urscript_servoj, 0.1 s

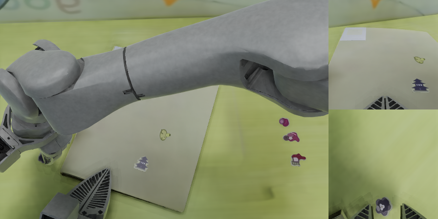R joints 16 14 -107 -78 19 -44 49, 417 269 36, 17 21 -96, 68 68 27, 31. L joints 128 12 -5 -137 -3 12 -19, 362 147 28, 83 -37 -42, -41 -91 0, 0. Camera 34 55 817, 51 -3 -86, -6 -100 0
servoj([0.2780, 0.2491, -1.8730, -1.3587, 0.3234, -0.7729, 0.8576]) # right
rq_move(188) # right
servoj([2.2420, 0.2057, -0.0856, -2.3876, -0.0496, 0.2086, -0.3244]) # left
rq_move(255) # left

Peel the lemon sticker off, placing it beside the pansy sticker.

servoj([0.3070, 0.2385, -1.8543, -1.3822, 0.3330, -0.7881, 0.8743]) # right
rq_move(187) # right
